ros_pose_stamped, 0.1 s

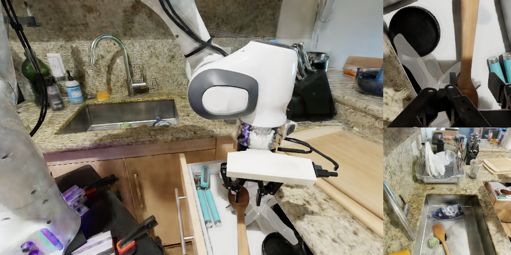R 371 -304 1, 1 0 -100, -56 83 0, 46. Camera 48 -444 366, 62 63 -46, 71 -71 -1
pose: {position: {x: 0.3708, y: -0.3037, z: 0.0010}, orientation: {x: -0.293, y: 0.956, z: 0.000, w: 0.003}}
gripper: {position: 0.0457}

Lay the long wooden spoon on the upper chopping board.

pose: {position: {x: 0.3696, y: -0.3016, z: -0.0128}, orientation: {x: -0.296, y: 0.955, z: 0.000, w: 0.002}}
